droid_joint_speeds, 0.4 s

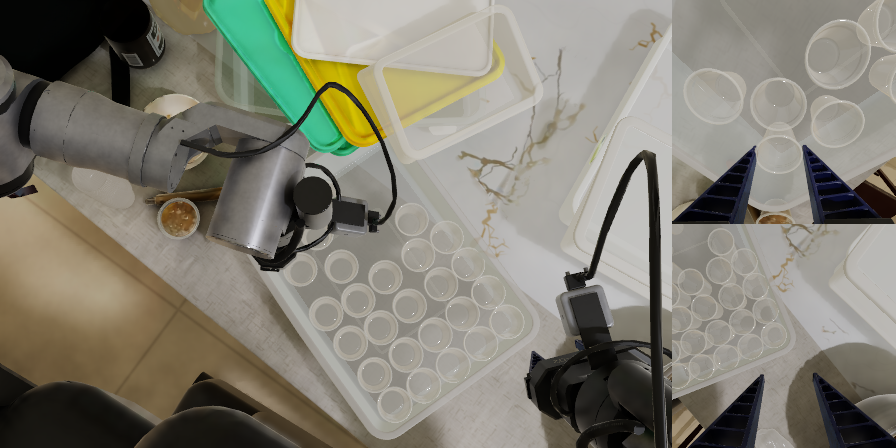R joints -51 -91 51 -134 -78 59 -73, 321 -225 151, 27 26 -93, 71 -71 1, 50. L joints -58 51 -64 -116 62 86 77, 290 132 41, 2 -3 -100, -89 -45 0, 47. Camera 200 -5 965, 14 8 -99, 51 -86 0

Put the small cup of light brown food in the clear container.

[0.00, 0.00, 0.00, 0.00, 0.00, 0.00, 0.00, 0.53, -0.02, 0.04, 0.04, -0.06, 0.05, 0.03, -0.02, 0.46]
